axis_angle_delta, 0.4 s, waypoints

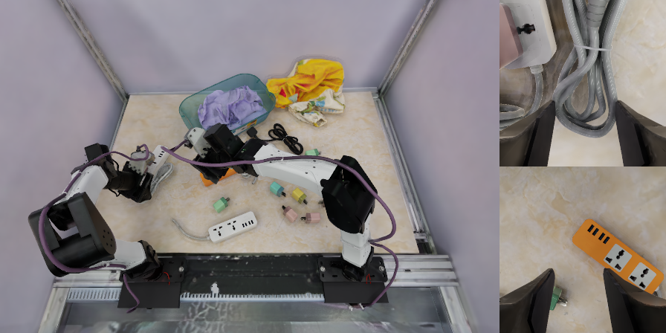R 286 130 140, 31 67 -68, 91 -42 -1, 51. L 250 377 51, 37 -25 -89, -51 -86 3, 57. Camera -112 -22 857, 49 3 -87, 0 -100 -3

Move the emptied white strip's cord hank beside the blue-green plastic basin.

right position: 0.0 0.0 0.0; gripper: 5.1
left position: 0.5 -0.7 2.6; rotation: 0.37 -0.10 0.92 3.5; gripper: 1.6
